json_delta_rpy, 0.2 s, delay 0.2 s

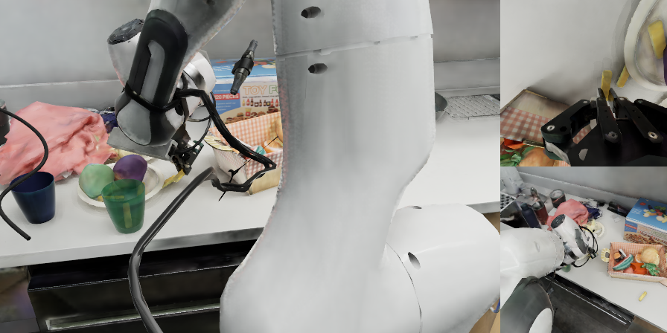R 604 172 242, 31 -20 -93, 53 84 0, 12. Camera -262 130 727, 86 -10 -49, -12 -99 0

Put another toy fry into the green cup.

{"arm": {"position": {"x": -4.3, "y": 6.9, "z": 11.4}, "rotation": {"roll": -0.7, "pitch": -2.3, "yaw": 2.3}, "grip": 0.00}}
